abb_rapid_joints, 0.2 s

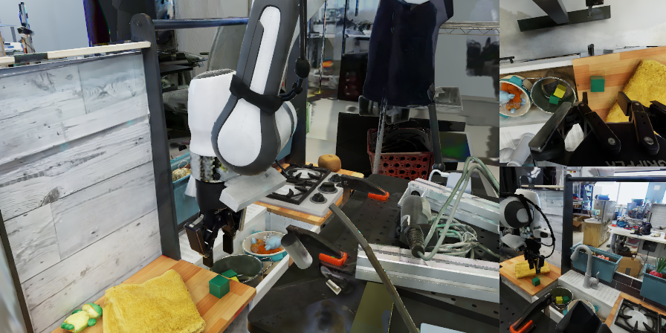R joints 19 45 -2 -124 2 169 20, 502 154 199, 0 0 -100, 8 100 0, 54. Camera 80 676 646, 52 -77 -37, -83 -56 0
MoveAbsJ [18.8,44.6,-1.8,-124.2,2.3,169.0,19.6], vmax, fine, tool0;
g_MoveTo 53.7;

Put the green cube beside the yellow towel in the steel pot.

MoveAbsJ [18.2,53.4,-1.3,-118.6,2.4,172.6,19.3], vmax, fine, tool0;
g_MoveTo 53.6;
